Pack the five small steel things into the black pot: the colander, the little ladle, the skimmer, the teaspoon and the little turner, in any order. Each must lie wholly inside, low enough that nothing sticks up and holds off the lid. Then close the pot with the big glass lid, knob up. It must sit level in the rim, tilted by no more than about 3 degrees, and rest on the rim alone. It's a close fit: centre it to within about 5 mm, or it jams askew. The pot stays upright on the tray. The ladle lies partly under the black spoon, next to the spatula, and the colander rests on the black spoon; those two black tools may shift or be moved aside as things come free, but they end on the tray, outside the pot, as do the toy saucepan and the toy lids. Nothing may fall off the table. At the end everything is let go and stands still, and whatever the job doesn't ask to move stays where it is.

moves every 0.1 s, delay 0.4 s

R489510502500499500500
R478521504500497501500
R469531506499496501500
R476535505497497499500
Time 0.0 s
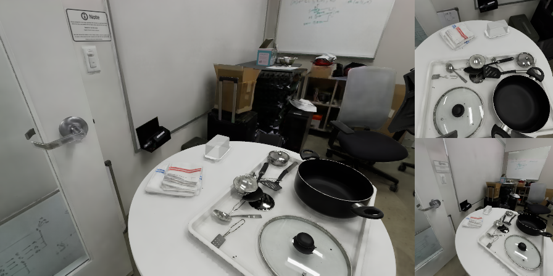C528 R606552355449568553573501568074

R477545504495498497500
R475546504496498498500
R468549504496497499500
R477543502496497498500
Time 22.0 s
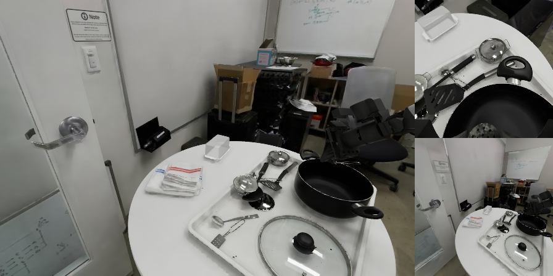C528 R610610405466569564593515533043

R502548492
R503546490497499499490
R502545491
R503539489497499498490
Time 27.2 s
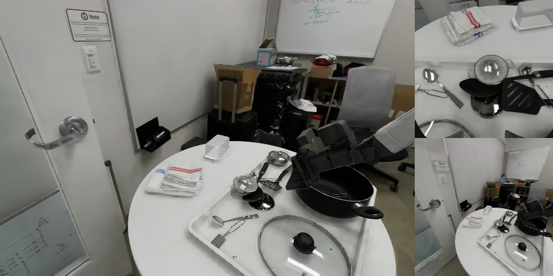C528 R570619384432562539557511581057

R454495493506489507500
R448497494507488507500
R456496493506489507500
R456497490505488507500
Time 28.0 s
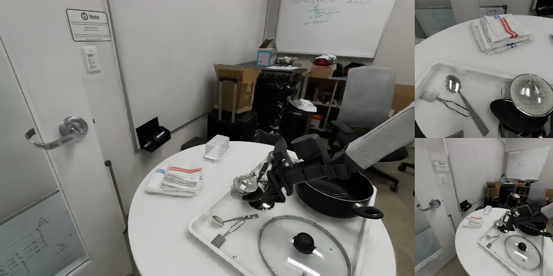C528 R548626378423557529540507591057

R461503487504488504500
R461505488503488504500
R466506486502489503500
R476505487501491501500
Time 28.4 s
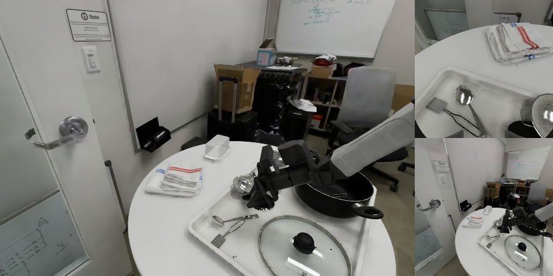C528 R536628375419553523530505595057

R482506490500494500500
R485506492500496500500
R486507494499497501500
R488507493
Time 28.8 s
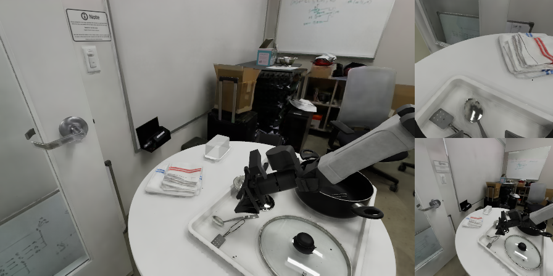C528 R526630372415549518521501598057

R488507493
R488505493
R488503494
R488503494
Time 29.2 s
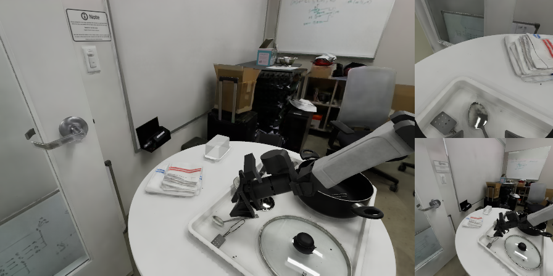C528 R522633371414549516518501598057

R490501495
R492500496
R494499497
R494498497
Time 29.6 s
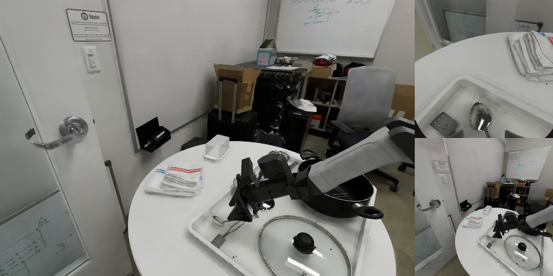C528 R521636370414549515517501598057

R495498497
R497499497
R499500498
R500501499
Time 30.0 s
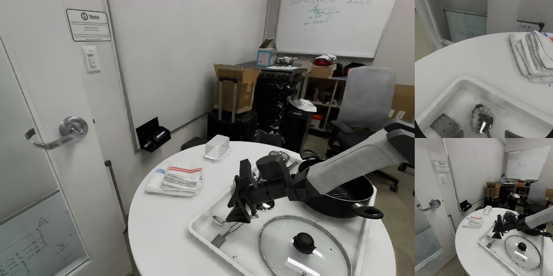C528 R519636370414549514517501599057

hold
hold
hold
hold
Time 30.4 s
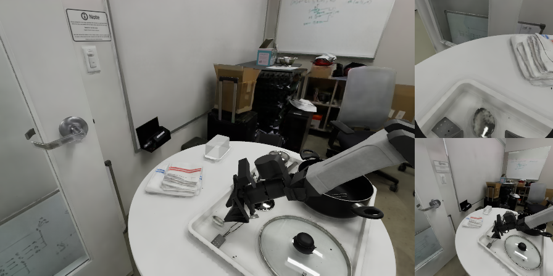C528 R518636369414549514516501599057

hold
R492506502500500497500
R486512503500500495500
R486514502500500494500
R494520498499501493500
R500524497499501492500
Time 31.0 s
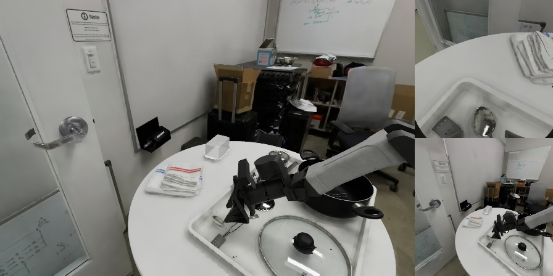C528 R518636369414549514517502599057

R502524500499502493500
R503520501500502494500
R504516502501502495500
R504512503502502497500
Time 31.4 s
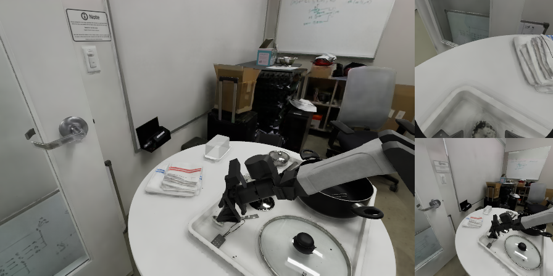C528 R512638370414550512515502599057

R502510504502502498500
R501510504502502498500
R501510504503502499500
R502508503503502498500
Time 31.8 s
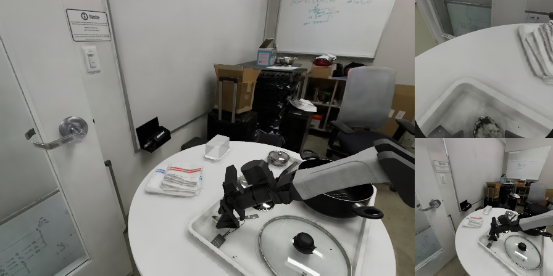C528 R512644369416554511515504599057

R502505503503502499500
R502503504503502499500
R502503504503502499500
R502503504503502499500
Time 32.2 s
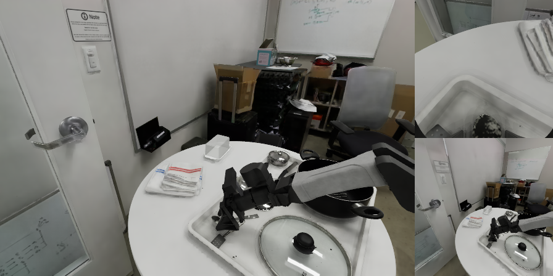C528 R512646369417554510515504599057

R502503504503502499500
R501503503502502499500
R501502502
R501502501
R501502500
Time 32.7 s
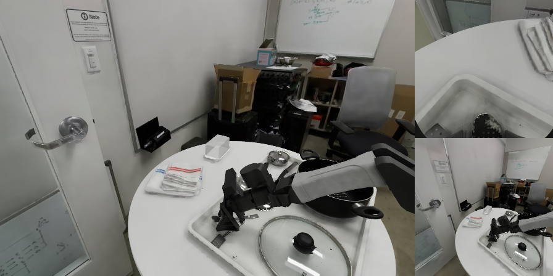C528 R512647369417555511516504599057

R501502500
R501502499
R501502499
R501502499
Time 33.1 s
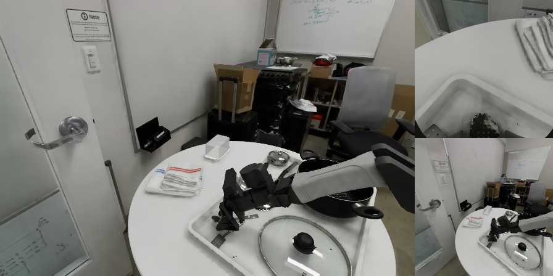C528 R513647370418555513517502598057

hold
hold
hold
hold
hold
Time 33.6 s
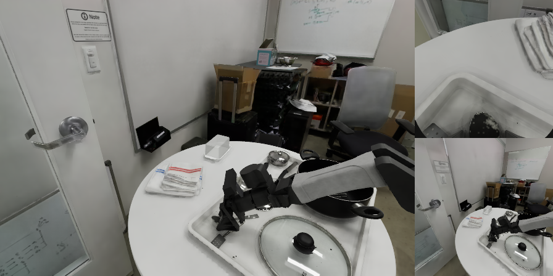C528 R513647370418555513517502598057

R499499500500500500460
R499499500500500500460
R499499500500500500460
R499499500500500500468
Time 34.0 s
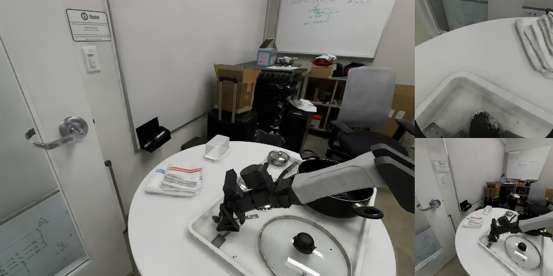C528 R513647370418555513517502598057

R499499500500500500468
R499499500500500500468
hold
hold
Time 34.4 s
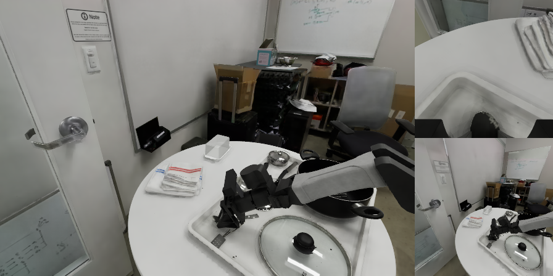C528 R513647370418555513517502598032

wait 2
R494496499
R489492498
R487482497
R488473496
R494459498
R499447501
R509433506
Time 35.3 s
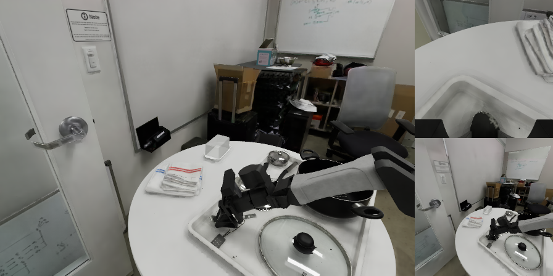C528 R511646370417554513517501599032

R505430510
R504413515502502505490
R499426514503502507490
R516441516501504504490
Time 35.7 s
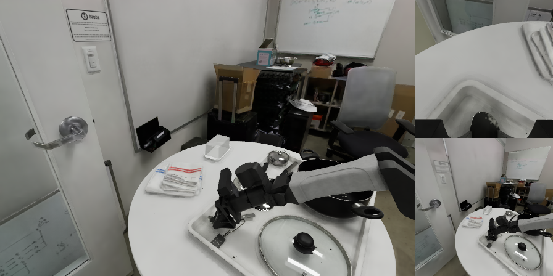C528 R510644366419558511515503599032

R528452521500506502490
R539457524499508501490
R540453529500509503490
R537446531501509506490
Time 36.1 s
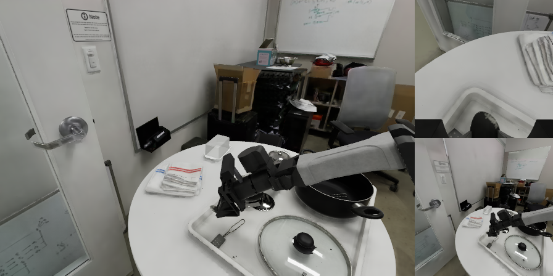C528 R512630366419558511516503599032

R533442530503508508490
R517444524504506509490
R518448522503505509490
R522451520502505508490
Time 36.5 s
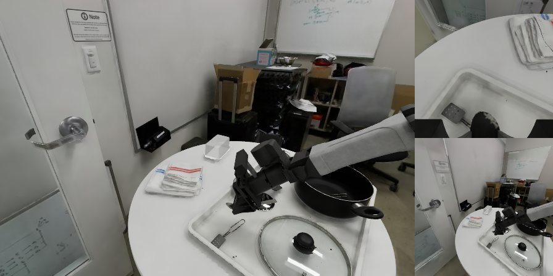C528 R526630369425565513522506597032

R533454518501506506490
R524456518501505507490
R525456521502505507490
R526456519502504508490
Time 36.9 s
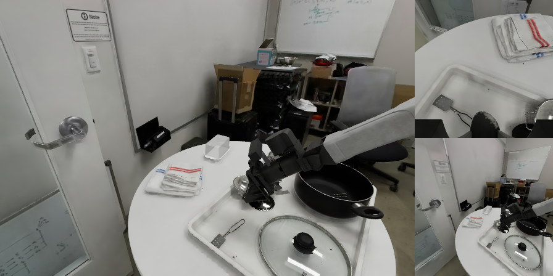C528 R536624374426565518528506596032

R534458517500505506490
R524460515501503507490
R525461517502504507490
R529464515501503506490
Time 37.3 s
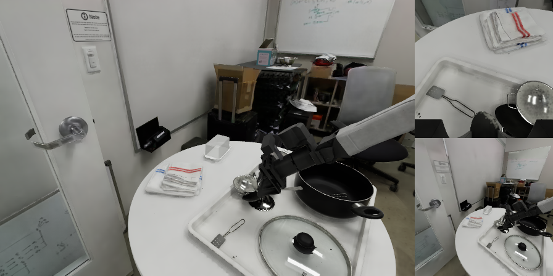C528 R546622378428566521534507594032

R536466514500504505490
R527467514501503506490
R529468515502503505490
R531471512502502505490
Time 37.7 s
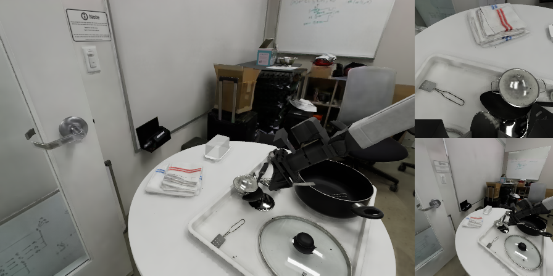C528 R557619382430567524540508591032

R537472512501503504490
R527472511502502505490
R528471515502502505490
R531472513502502505490
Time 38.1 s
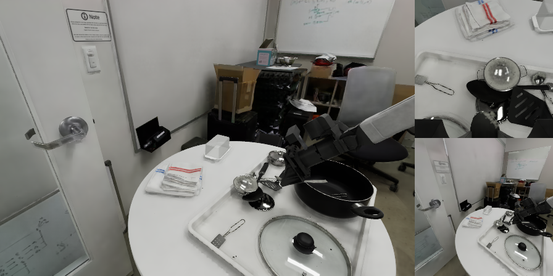C528 R567618386432568527545510589032

R538474512501503504490
R530474510502502504490
R531475511502502503490
R532477509501502503490
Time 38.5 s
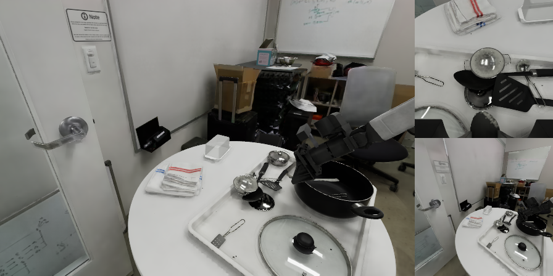C528 R578618390434569529549511586032

R537478508500502503490
R531479505500502502490
R529479505500502502490
R523479502
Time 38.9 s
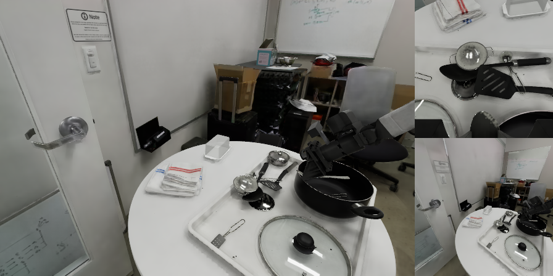C528 R588618394436570532554511583032

R521478500500500503490
R519478499500500503490
R518479500
R515479499500500503490
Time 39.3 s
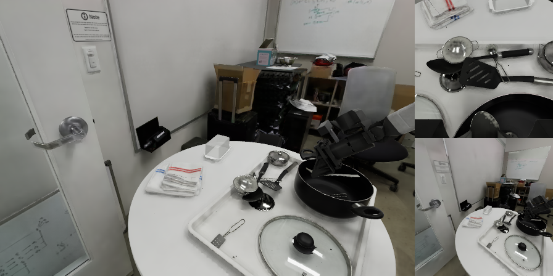C528 R598618398438571534558512581032

R512479498
R511479498500500503490
R511478498
R512478499501500503490
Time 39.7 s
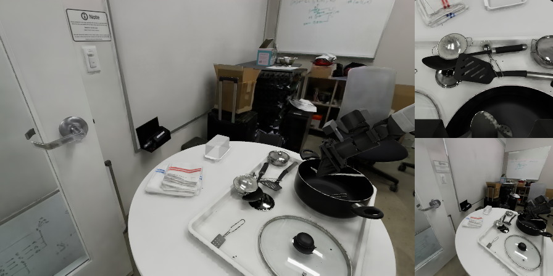C528 R603618399439571534559513580032

R510478499
R507477498501500503490
R504477497501499503490
R502477496502499503490
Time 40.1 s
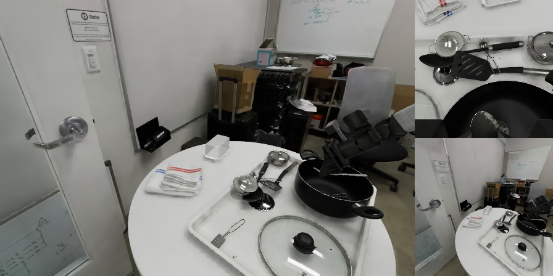C528 R606619399439572534560513579032

R502477497502499503490
R502476497502499503490
R501478499502499503490
R501484501502500502490
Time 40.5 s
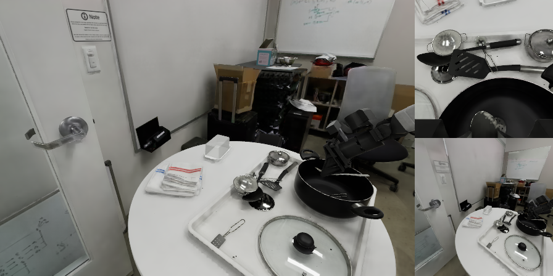C528 R607619400440572534560514579032

R501493500
R502501498
R501505497
R501503498
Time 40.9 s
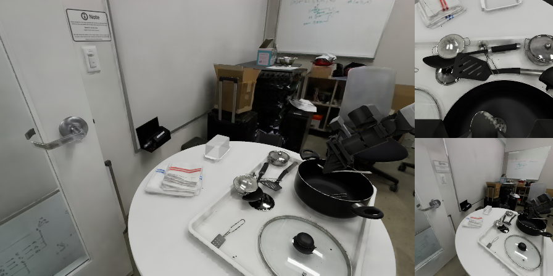C528 R607614399438570535559513579032

hold
hold
hold
hold
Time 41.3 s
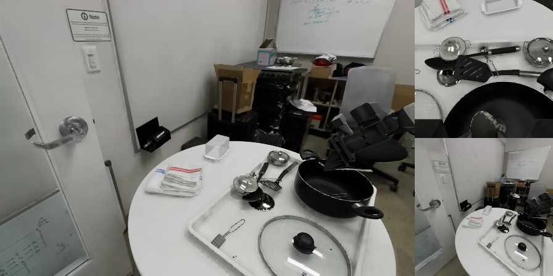C528 R607613399438570535559514579032

R497515497
R493529493
R493542493
R494552498
R493546500
R494543500
R494536503
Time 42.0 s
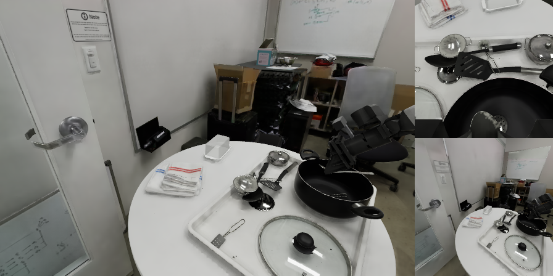C528 R608615397438570534559514579032

R494534506503501501490
R495530503
R496528501
R496525502
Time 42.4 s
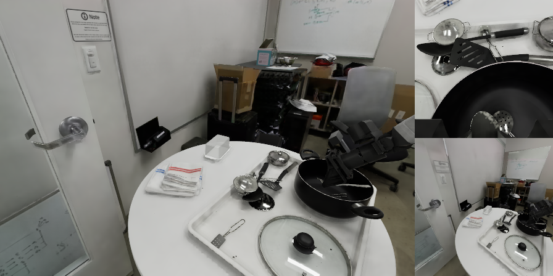C528 R608628395438571533559515579032

R496524501
R497525499
R497524499
R497522499
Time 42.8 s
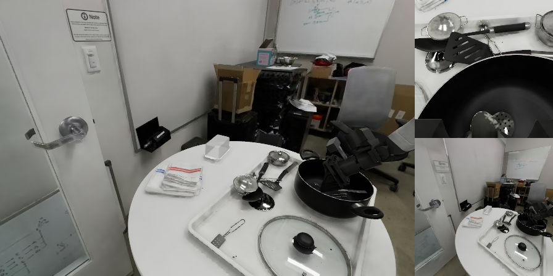C528 R608634396438571534559514579032

R497522498
R498522498
R497520498
R498518498500501500521
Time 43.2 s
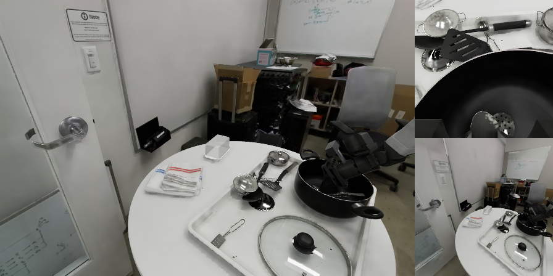C528 R608637396437570534559514580032

R498516498500501500521
R497514498500501500520
R498515497
R498516496
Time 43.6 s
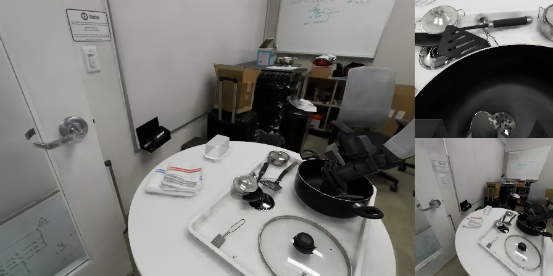C528 R608640396437570534559514580032

R499514496
R499508497
R499502501
R499498503
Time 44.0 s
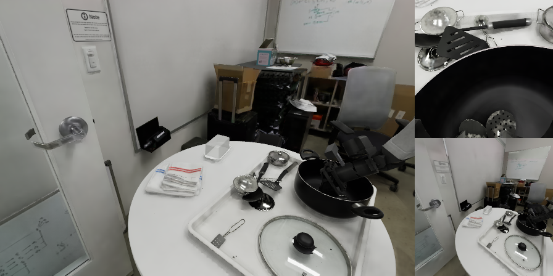C528 R607641397437569535559513580052

R500499503
hold
hold
R500483501
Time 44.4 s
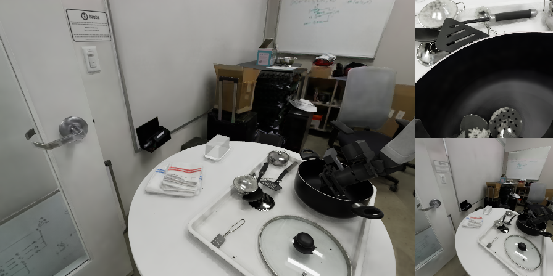C528 R607644395437570534559514579052

R500467501
R500444500
R499422501
R493410502
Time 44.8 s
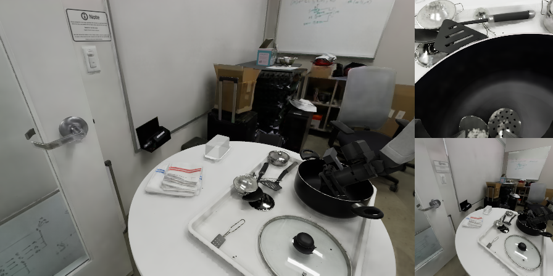C528 R607644395438570535560514579052

R490412498
R479439487499491501500
R470462480499484501500
R475480482498485500500
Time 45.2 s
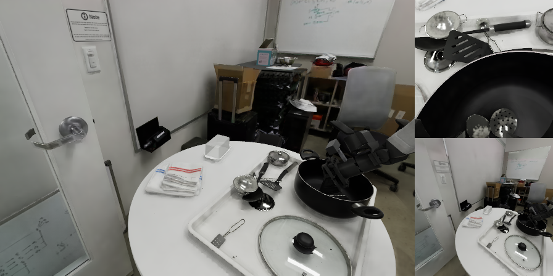C528 R607631396438570536560513579052

R471486479499482501500
R466485481501481503500
R464485485503481504500
R459490483503479504500
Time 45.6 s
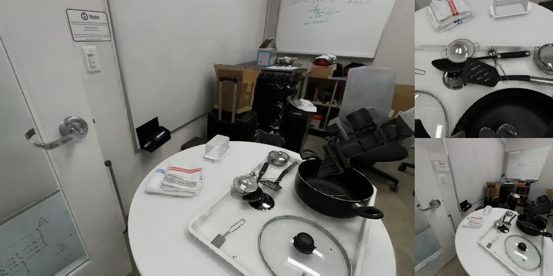C528 R600615395435568534555511583052

R458496481502478504500
R463500482501479503500
R463504480500480503500
R462505480500482503500
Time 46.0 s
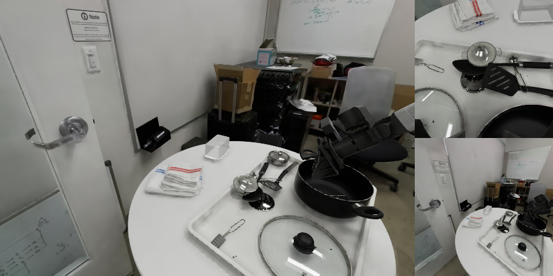C528 R590612390430567525542511590052

R459505480501482503500
R470502484501486503500
R469502485501487503492
R468504486501488503492
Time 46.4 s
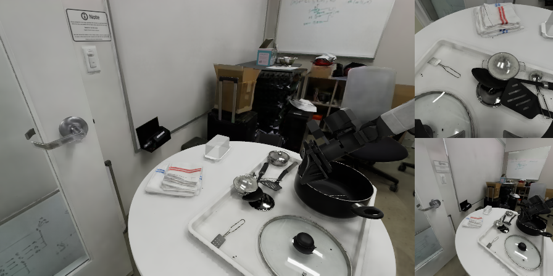C528 R578614385425565514525509596052

R460507486502487503500
R468505487501488503500
R465505485501487503494
R464505487502487504494
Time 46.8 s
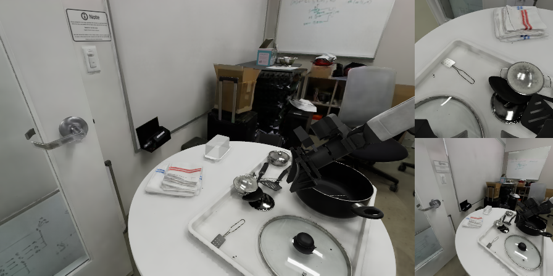C528 R568617379423564505514508599044

R460507487502487504500
R470506487501489503500
R469508484500488503500
R466508484501487503500
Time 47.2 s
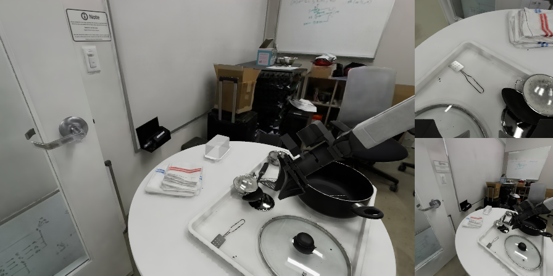C528 R558621375422563499504507600039

R461509485501486503500
R470507485500488502500
R472509481499487501491
R474511482499487501491
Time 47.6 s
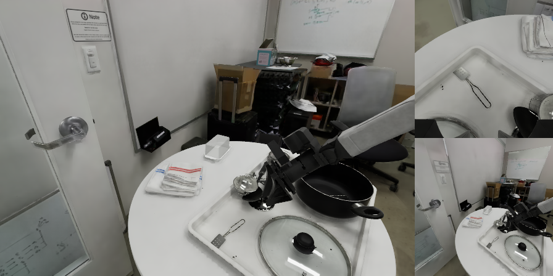C528 R547625371421561493496505600039

R474512484500488501500
R478512482499488500500
R486508484498490500500
R489508488498492500500
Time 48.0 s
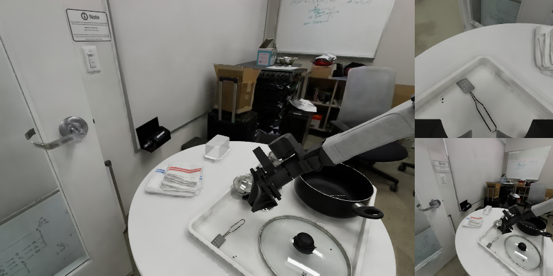C528 R536629368421560488486502599030

R493508491498494500500
R493508493498495500500
R495508491498496499500
R494507491498496499500
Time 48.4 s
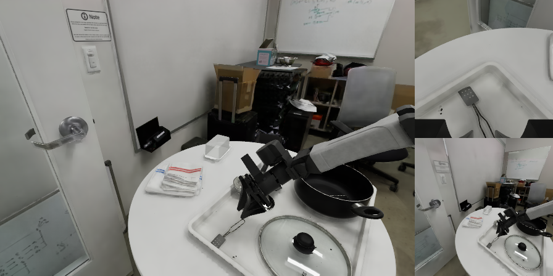C528 R528633365421559482479501598030

R494506491498496499500
R494505493498497500500
R496505494498497499500
R498504495498498499500
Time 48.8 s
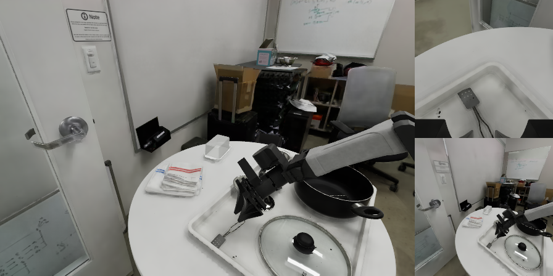C528 R526636364421559481477501597030

R498502497
R500500497
R500499497
R500499497
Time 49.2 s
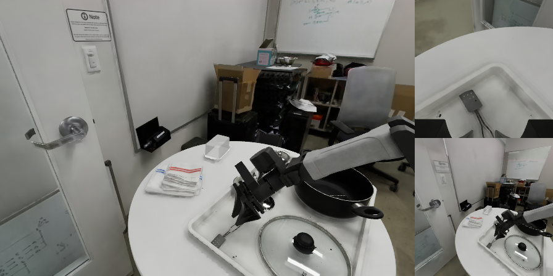C528 R525638363422559480476501597030

R500500497
R500500497
R501501497
R501501496
R501501497
